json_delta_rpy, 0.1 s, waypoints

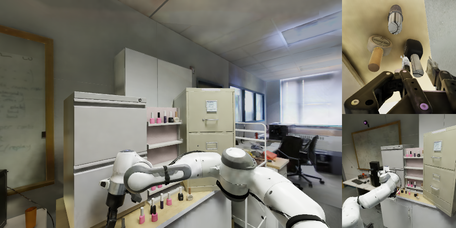R 667 293 68, 4 24 -97, -96 27 3, 33. Camera 35 452 573, 77 -63 1, -63 -77 -1

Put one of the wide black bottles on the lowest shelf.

{"arm": {"position": {"x": 1.1, "y": -0.1, "z": -2.7}, "rotation": {"roll": -0.4, "pitch": -1.3, "yaw": -0.7}, "grip": 0.00}}
